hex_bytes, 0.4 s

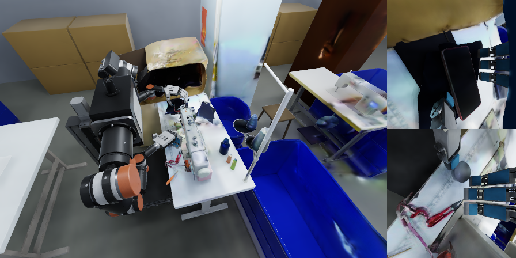R -178 999 740, 15 99 -3, -95 14 -27, 25, tips -99 -63 138, -103 -116 138, -64 -111 121, -38 -127 118. L -158 996 1218, 5 100 -1, 94 -5 35, 88, tips -102 51 143, -126 157 144, -96 171 143, -66 183 139. Camera 1038, 0 74 67, 100 0 0

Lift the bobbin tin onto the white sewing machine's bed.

6207B98BB7A982976AD61800800800800800800800800800800800800800800800800800800604800800800800800800800800800800800800
